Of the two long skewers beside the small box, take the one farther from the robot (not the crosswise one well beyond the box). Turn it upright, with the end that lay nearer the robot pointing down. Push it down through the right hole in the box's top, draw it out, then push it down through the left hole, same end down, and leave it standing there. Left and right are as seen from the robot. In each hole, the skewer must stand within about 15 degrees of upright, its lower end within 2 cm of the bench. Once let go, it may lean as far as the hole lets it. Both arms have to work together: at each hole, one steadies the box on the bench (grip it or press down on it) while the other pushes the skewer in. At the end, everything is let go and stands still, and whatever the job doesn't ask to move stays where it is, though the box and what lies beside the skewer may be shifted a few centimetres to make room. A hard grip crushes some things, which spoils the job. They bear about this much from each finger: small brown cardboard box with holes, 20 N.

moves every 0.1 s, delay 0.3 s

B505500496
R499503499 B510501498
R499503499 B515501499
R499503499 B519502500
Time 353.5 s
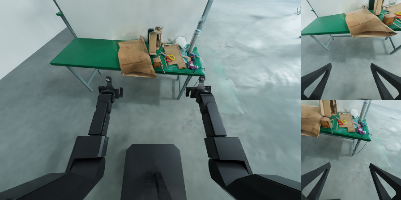C560 R582629352510552585599486497099e587607234 L439631352487554583599516504099e437607235

R499503499 B520502500
R499503499 B521502500
R499502499 B521503500
B521503500
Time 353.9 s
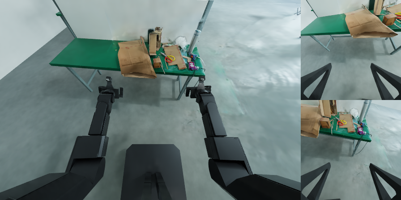C560 R576627347510552585599486496099e579606229 L433629348488554583599516504099e430605230

B520503500
B520503500
B520503500
B520502500
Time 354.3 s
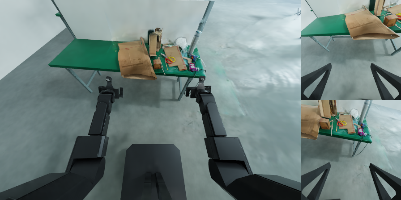C560 R577626353510552585599486497099e582605235 L435629353488554583599516504099e432605235

B521502500
B521502500
B521503500
B521503500
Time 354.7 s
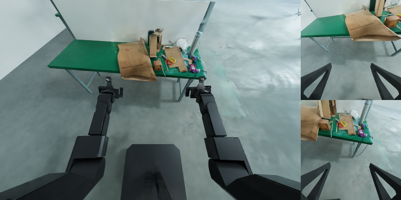C560 R576627351510552585599486497099e580605233 L433629352488554583599516504099e430605234

B521503500
B521503500
B521503500
B520503500
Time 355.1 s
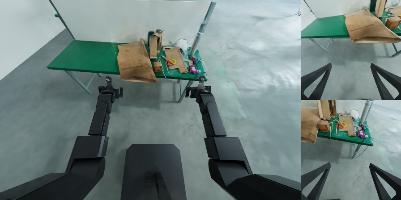C559 R578624353510552585599486496099e582602235 L435626354488554583599516504099e432602236

B520503500
B520502500
B520502500
B521502500
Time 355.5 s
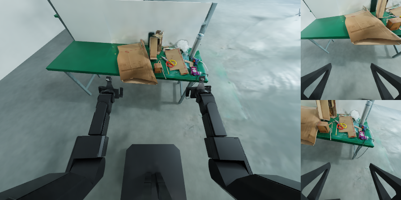C560 R571629348510552585599486497099e575608230 L428631349488554583599516504099e425608231

B521503500
B521503500
B521503500
B521503500
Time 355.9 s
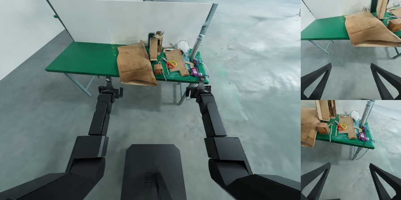C560 R575630353510552585599486496099e579608235 L433632355488554583599516503099e429608237

B521503500
B520503500
B520503500
B520502500
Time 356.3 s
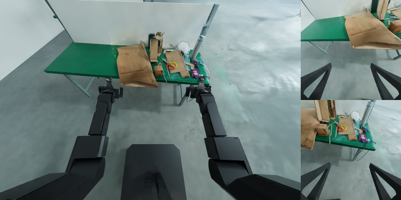C560 R578627351509552585599486498099e583605233 L435629350487554583599516505099e433605233

B520502500
B521502500
B521503500
B521503500
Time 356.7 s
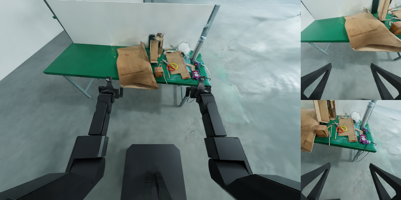C560 R578628351510552585599486497099e582606233 L435630352488554583599516504099e432606235

B521503500
B521503500
B521503500
B521503500
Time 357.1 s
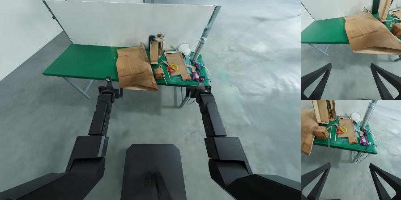C560 R576628350509552585599486498099e581607232 L433630349487554583599516505099e431607232

B520503500
B520502500
B520502500
B520502500
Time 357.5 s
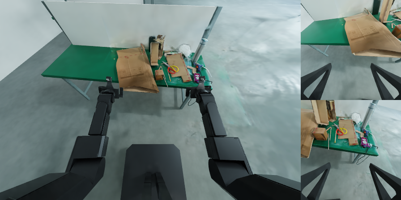C559 R576627351510552585599486497099e580605233 L433629352488554583599516504099e430605234

B521503500
B521503500
B521503500
B521503500
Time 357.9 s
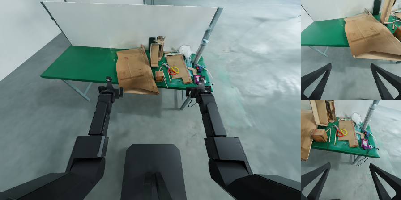C560 R578627349510552585599486497099e582605231 L435629350488554583599516504099e432605232

B521503500
B521503500
B520502500
B520502500
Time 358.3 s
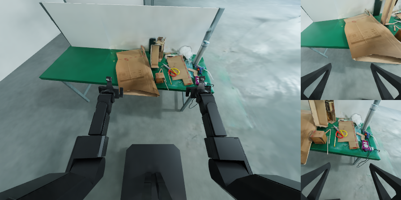C560 R576627349510552585599486497099e581605231 L434629350488554583599516504099e431605232

B520502500
B520503500
B521503500
B521503500
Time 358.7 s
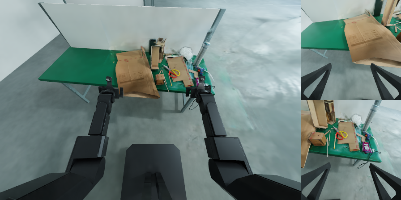C560 R577628349509552585599486498099e582607231 L434630348487554583599516505099e432606230

B521503500
B521503500
B521503500
B521503500
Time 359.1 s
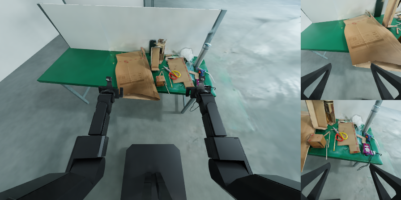C560 R577627346511552585599486496099e580606228 L434629348488554584599516503099e430606231

B520502500
B520502500
B520502500
B520503500
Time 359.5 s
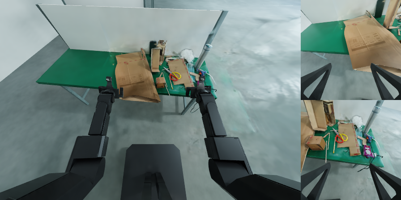C560 R575629350509552585599486498099e581607232 L433631349487554583599516505099e431607231

B521503500
B521503500
B521503500
B521503500
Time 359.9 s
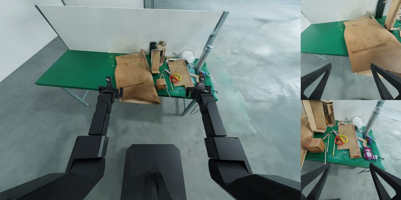C560 R578628350510552585599486497099e582606232 L435630351488554583599516504099e432606234

B521503500
B521503500
B521502500
B520502500
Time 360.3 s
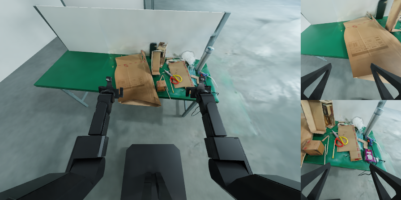C560 R577627349511552585599486496099e580605231 L435629351489554584599516503099e431605233

B520502500
B520503500
B520503500
B521503500
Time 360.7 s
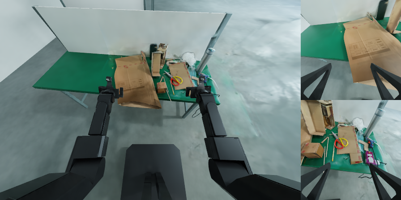C559 R577626353510552585599486497099e581605235 L434628353488554583599516504099e431605236

B521503500
B521503500
B521503500
B521503500
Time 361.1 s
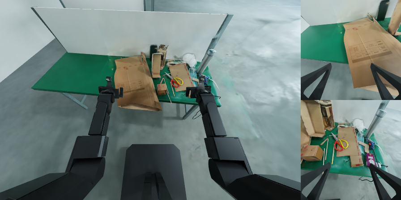C560 R578628350510552585599486497099e583606232 L436630351488554583599516504099e433606233

B521502500
B521502500
B520502500
B520503500
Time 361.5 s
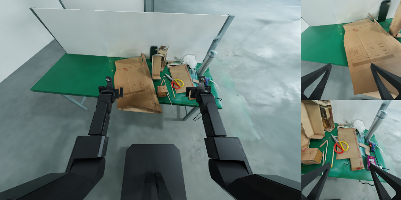C560 R577627351509552585599486498099e583606233 L435629350487554583599516505099e433605232

B520503500
B520503500
B521503500
B521503500
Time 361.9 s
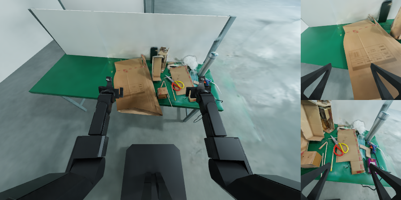C560 R578626350510552585599486497099e582605232 L435629351488554583599516504099e432605233

B521503500
B521502500
B521502500
B521502500
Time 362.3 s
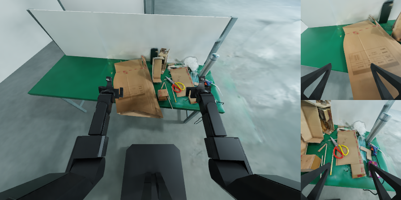C560 R575627351509552585599486498099e580605233 L432629351487554583599516505099e431605233

B520503500
B520503500
B520503500
B520503500
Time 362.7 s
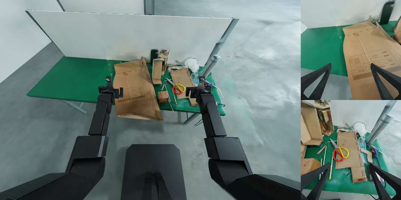C559 R577626351510552585599486497099e581605233 L434628351488554583599516504099e432604234

B521503500
B521503500
B521503500
B521502500
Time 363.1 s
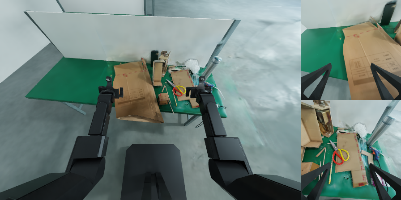C560 R577629350510552585599486497099e582607233 L435631350487554583599516504099e432607233

B521502500
B521502500
B521503500
B520503500
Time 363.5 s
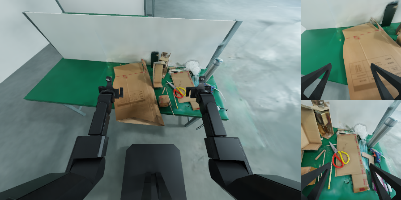C560 R574630349510552585599486497099e578609231 L431632350488554583599516504099e429608232

B520503500
B520503500
B520503500
B521503500
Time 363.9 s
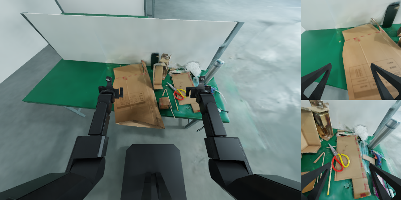C561 R579629347511552585599486496099e582607229 L436631349488554583599516503099e432607231

B521502500
B521502500
B521502500
B521503500
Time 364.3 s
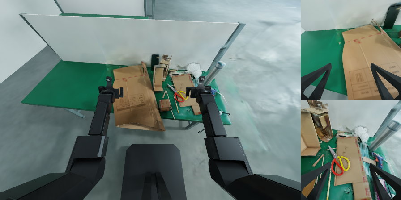C560 R578627347511552585599486496099e581606229 L435630348488554584599516503099e432606231

B521503500
B520503500
B520503500
B520503500
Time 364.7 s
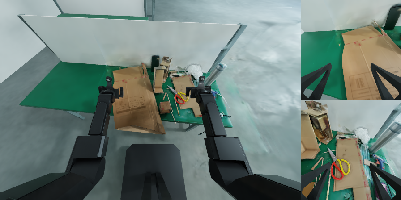C560 R580626351510552585599486496099e584604232 L437628352488554583599516503099e434604234

B520503500
B521503500
B521502500
B521502500
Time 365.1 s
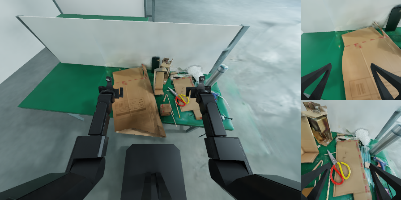C560 R578624350510552585599486497099e582603232 L436626350488554583599516504099e433602233

B521502500
B521503500
B521503500
B521503500
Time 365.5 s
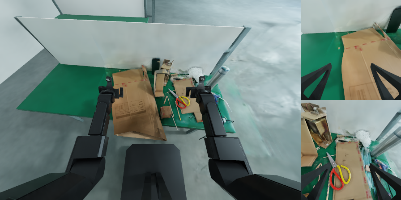C560 R577628352509552585599486498099e582606234 L434630351487554583599516505099e432606234

B515502500
B510502500
B506501500
hold
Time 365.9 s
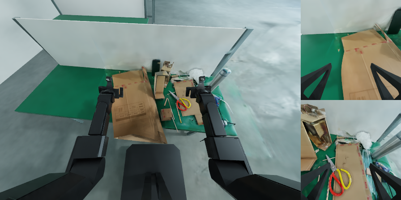C559 R578623354510552585599486497099e582602235 L435626355488554583599516504099e432602237

hold
hold
hold
R497502499498500500460 L504502498500502500460
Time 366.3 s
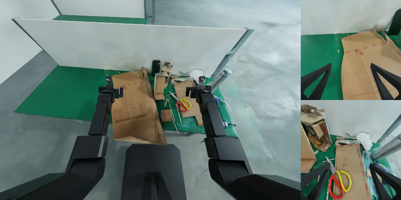C560 R577626348510552585599486497099e581604230 L434628349488554583599516504099e431604232

R494504497496499500460 L508502496500504500460
R485509494493498501460 L518504491499509499460
R476514491489497502462 L528507484499514498466
R468515489487497502478 L529507480499516499482
R463516488487496503493 L528506480499516499494
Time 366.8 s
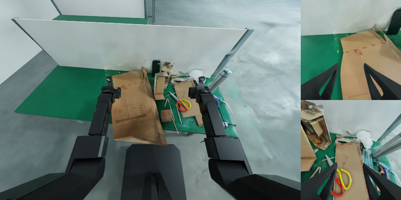C560 R577628347510556582599486497057e580604230 L436628349491554584599516500057e431604231

R469510493491497503500 L522502486500513499500
R471510493490497502500 L523503486499513499500
R469513492487497502500 L528504484499515499500
R471509497491497502500 L522504485500512500500
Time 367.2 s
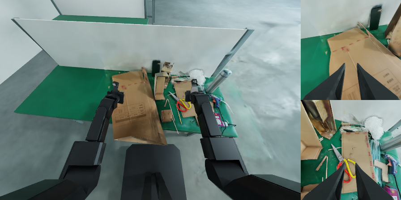C560 R567635341507571570599488503026e577605231 L448631342511555582597513479029e427603226

R471511497491497503500 L523505484499513499500
R472517492487497502500 L527506482499516499500
R474514495490497502500 L522505485499513500500
R474516497490497502500 L523506484498512499500
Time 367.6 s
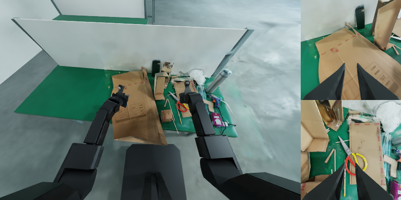C560 R558640337503582558599491507026e573606233 L459633337527556579592510461029e424602225

R478521495488497502500 L528507482499515498500
R480519497490497502500 L523507485499513499500
R482519498491498502500 L522508485498513500500
R484519499492498502500 L525509484498515499500
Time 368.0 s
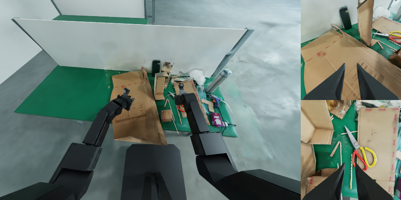C560 R551647333500590543599495511026e570606236 L470634331543555571582508444029e421601225

R486515500494498502500e499497514 L520509486498512499500
R488510500495498501500e501498511 L520507490499511500500
R494507501497498499500 L524507487499514499500
R498504503 L522508488499513500500
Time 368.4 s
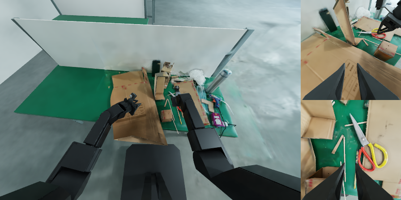C560 R547655332497595532599498513026e568605240 L481637324558556560569506428029e419600227

R498501503 L520509488498513500500
R498499503 L523509486499515500500
R498498503 L518509490499511501500
R499498503 L518510490499511501500
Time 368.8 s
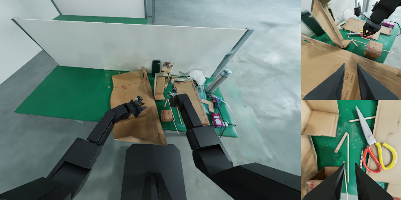C560 R544658331496596528599499515026e567605242 L492638318569554548555503417029e419600231

R499499503e506498506 L522509487499513500500
R500499502e506498505 L522508489498513500500
R502500501 L513505495499507500500
R507501500 L513504497500505500500
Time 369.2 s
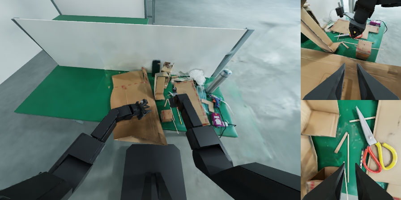C560 R543658331496596528599500515026e568605242 L500641312577554534539502408029e420599236

R505501500 L515505493499506499500
R503501500 L517504494499507499500
L513503497500505500500
L510503498500504500500
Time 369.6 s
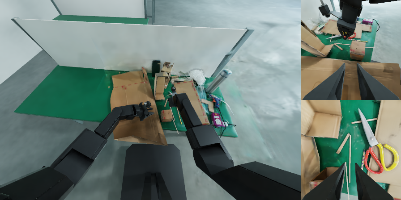C560 R543658332496596528599500516026e568605243 L505642309581554525528501404029e420599241

L509503496499504500500
L510503497499504500500
L510502498500504500500
L510502498500504500500
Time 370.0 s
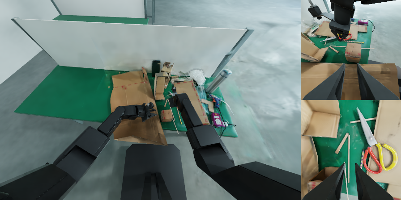C560 R543658331496596528599499516026e569604243 L509643307583553519522500402029e422599243

L507502498
L505501500
Re504499503 L503501501
Re504499503 L503501501
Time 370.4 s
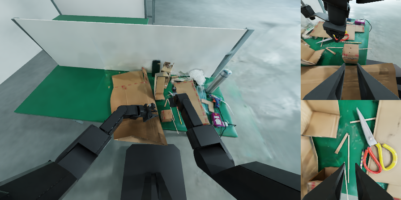C560 R544658332496596528599499515026e569604243 L512643306584553514517499402029e423598245

L503501501
R498500499 L504501501
R497500499 L503500501
R497500499
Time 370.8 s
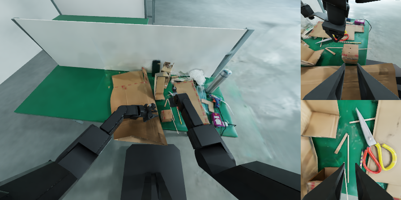C560 R544658332496596528599499515026e570604244 L512644306584553514517499401029e423599246

R497500500
R498500499
hold
hold
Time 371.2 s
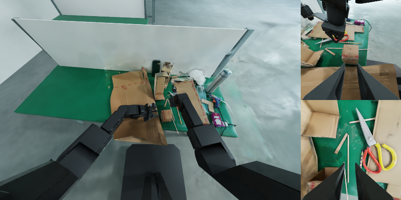C560 R544658332497596528599499515026e570604244 L513644306584553514517499401029e424599246

R498502500498500501500 L502501500
R498504500497500500500 L503502500
R499506502496500500500 L506503501
R498507502496500500500 L507504502500501500500
R498506501496500500500 L506504502
R496507500496500500500 L505503502500501500500
R494507501495500500500 L505504501500502500500
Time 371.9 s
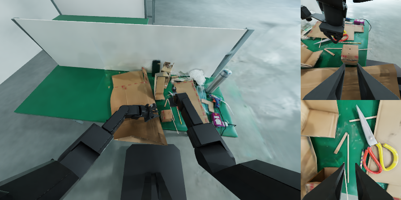C560 R544659332497597525599499515026e570604245 L514645306584553513516499401029e425599247

R493506501496499500500 L505504501
R491505502496499501500 L505504502
R491507501495500501500 L505505501500501500500
R491507501496500501500 L505504501
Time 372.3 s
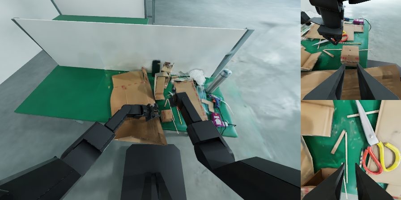C560 R545662332498598519599499515026e570603248 L516646307584553512514500401029e426599249

R491506501496500501500 L506503502
R492507500495500500500e499496512 L506503503500501499500
R492506501496500500500e499496512 L506504501
R495506502497498499500 L505505502
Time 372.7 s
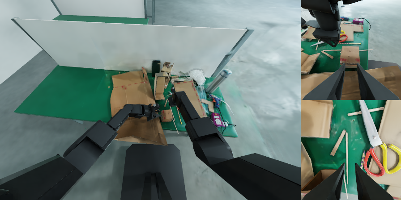C560 R544664333499599514599499515026e569602252 L518647307584553511512500401029e428599251

R498507500496500500500 L505504501500501500500
R497507499495500500500 L505504500
R495506501495500500500 L505504502500501500500
R492507502495500501500 L506504503
